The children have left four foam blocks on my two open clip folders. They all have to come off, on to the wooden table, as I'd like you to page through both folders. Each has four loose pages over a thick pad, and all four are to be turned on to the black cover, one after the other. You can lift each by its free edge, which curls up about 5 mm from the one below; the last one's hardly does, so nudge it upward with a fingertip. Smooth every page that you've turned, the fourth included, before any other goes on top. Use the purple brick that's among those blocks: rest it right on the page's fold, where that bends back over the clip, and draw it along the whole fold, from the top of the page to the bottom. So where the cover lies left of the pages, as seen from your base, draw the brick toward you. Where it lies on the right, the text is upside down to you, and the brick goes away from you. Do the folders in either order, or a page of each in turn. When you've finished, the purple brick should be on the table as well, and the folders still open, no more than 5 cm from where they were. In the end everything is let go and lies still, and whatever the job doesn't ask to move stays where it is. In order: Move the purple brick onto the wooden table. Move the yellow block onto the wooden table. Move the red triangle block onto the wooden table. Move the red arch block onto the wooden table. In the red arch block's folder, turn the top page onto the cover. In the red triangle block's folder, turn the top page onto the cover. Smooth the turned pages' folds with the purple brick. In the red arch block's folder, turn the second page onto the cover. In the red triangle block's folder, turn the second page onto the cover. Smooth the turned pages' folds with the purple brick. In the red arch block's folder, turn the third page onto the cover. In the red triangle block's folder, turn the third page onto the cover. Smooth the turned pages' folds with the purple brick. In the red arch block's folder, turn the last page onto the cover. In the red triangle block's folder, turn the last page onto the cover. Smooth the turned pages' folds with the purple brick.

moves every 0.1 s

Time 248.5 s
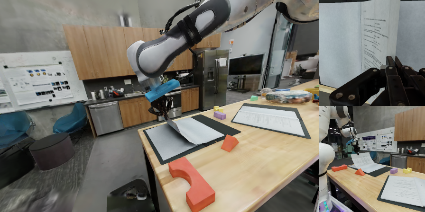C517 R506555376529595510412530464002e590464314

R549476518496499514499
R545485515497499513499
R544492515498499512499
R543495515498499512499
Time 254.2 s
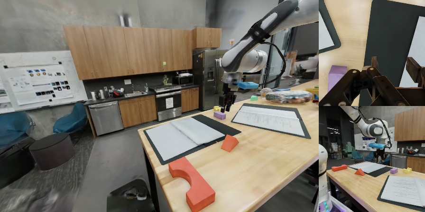C517 R594567403489599499414490450045e625452298

R546508482508495486500
R547507482508494485500
R544506483508494486500
R545506483508494486500
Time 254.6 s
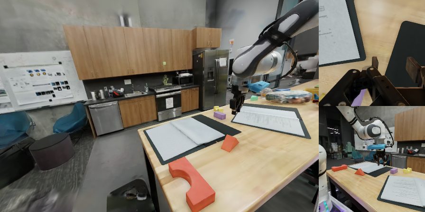C517 R608570400503600507418506443045e627452291

R545506484509494486500
R543506484509494486500
R544506484509494486500
R544505484509494486500
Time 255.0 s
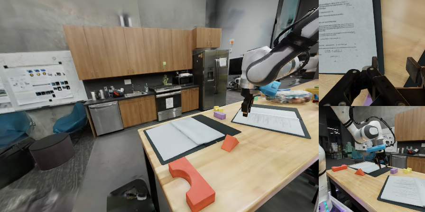C517 R622571397515597517425523438045e629452284

R543505485509494487500
R539514487508495488500
R534522490507496490500
R528528493506497492500
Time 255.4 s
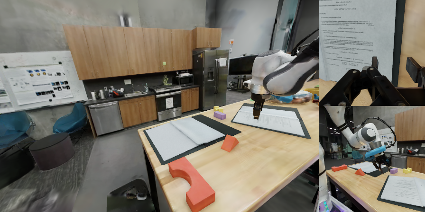C517 R635575394525593527434537435045e628452280

R518523495504499494500
R511524499502500497500
R505523503
R503523505
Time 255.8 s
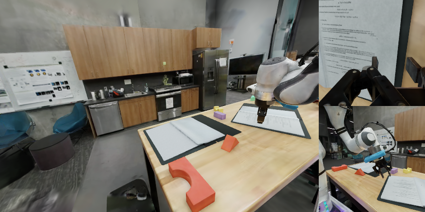C517 R638581393527591530436541435045e626452284

R503523505
R503520506
R503517507
R503513508
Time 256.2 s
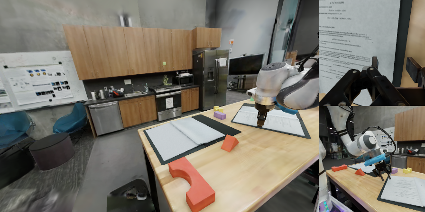C517 R639586393527592530436540434045e626451290

R504510509
R505508510
R505506510
R505506509
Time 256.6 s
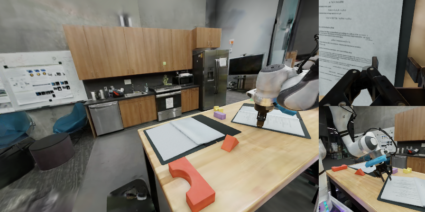C517 R639587394527592530436540435045e626452292

R505505509
R504505508
R504504507
R503504506
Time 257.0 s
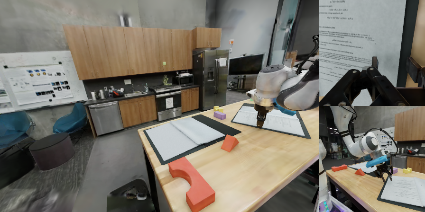C517 R640588394527592530436540435045e626452294

R503503506
R502503505
R502503505
R502503505
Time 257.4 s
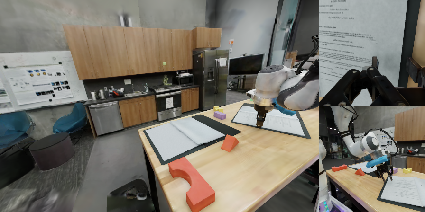C517 R640588395528591530436541435045e626452294

R502503503
R501502502
hold
hold
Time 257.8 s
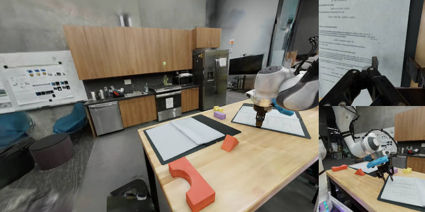C517 R641589396528591530435541436045e627452296

hold
R501501500
R502502501
R503502502
R504502503
R505502504
R505502504
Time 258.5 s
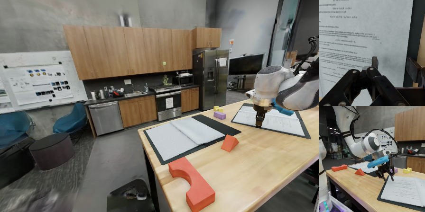C517 R641588397528591530435541436045e627452297

R505502503
R505501503
R505499504
R506498505
R507496505
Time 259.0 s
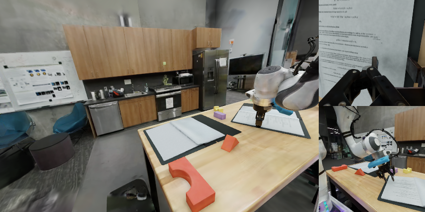C517 R642588398529591530435541436045e627452297

R507494505
R507492504
R507490504
R507489503
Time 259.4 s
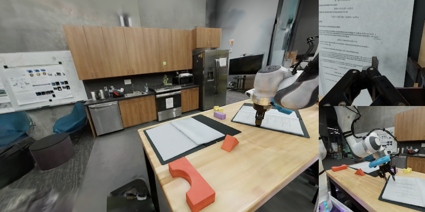C517 R642588399528591530434541437045e627452298

R507488502
R506489501
R505490499
R505491498
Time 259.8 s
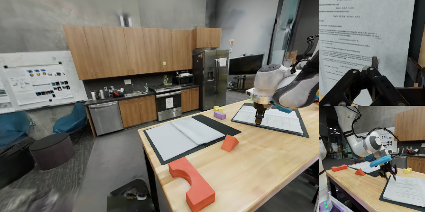C517 R643587400528591530434541437045e627452298

R504491498
R504491498
R504492498
R503492497
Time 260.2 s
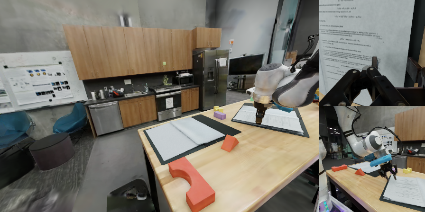C517 R644586400528591530435541436045e627452297

R502495497
R500498497
R498501497
R497502497
